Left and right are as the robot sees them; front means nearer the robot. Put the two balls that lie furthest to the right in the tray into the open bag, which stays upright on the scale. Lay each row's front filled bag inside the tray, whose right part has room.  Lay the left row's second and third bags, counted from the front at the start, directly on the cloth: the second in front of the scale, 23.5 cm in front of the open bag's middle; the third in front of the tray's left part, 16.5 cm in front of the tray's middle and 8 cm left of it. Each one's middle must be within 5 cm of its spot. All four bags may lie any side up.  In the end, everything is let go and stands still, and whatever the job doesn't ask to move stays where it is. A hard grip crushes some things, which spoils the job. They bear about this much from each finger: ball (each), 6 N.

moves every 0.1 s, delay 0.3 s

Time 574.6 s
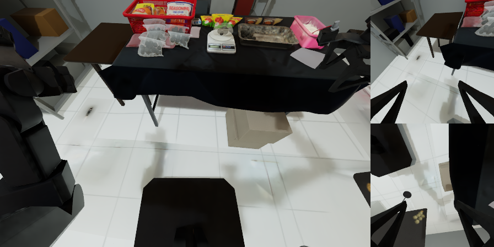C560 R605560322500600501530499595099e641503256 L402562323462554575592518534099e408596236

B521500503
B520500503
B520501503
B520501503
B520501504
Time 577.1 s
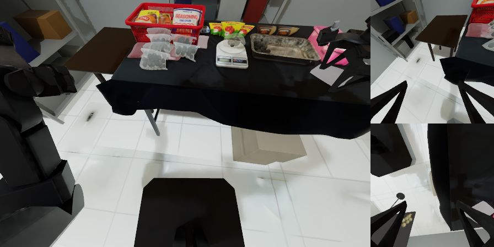C559 R602558324500600501530499595099e638502259 L399560325462554575592518533099e405595239

B521500503
B520500503
B520501503
B520501504
B520501504
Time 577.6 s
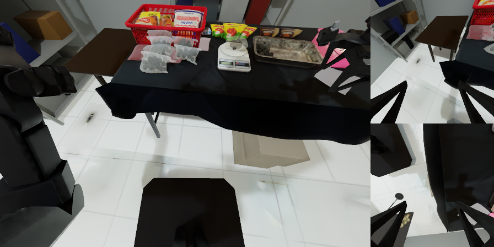C560 R603558321500600501530499595099e640501256 L400560322462554575593518533099e406594236

B521501503
B521501503
B521501503
B521501503
B520501503
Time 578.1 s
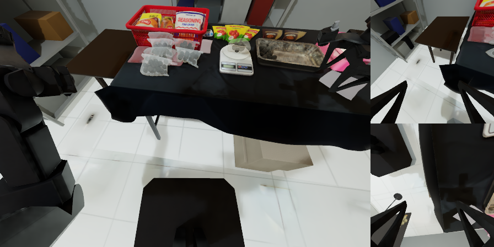C559 R603559321500600501530499595099e640502256 L400561323462554575592518533099e406595236

B520500503
B520500503
B520500503
B521501504
B521501504
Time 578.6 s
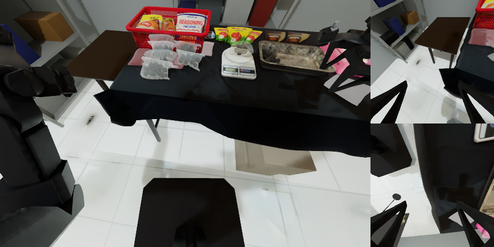C559 R602557324500600501531499595099e639501258 L400560326463554575593518533099e405594239

B521501503
B521501503
B520501503
B520501503
B520501503
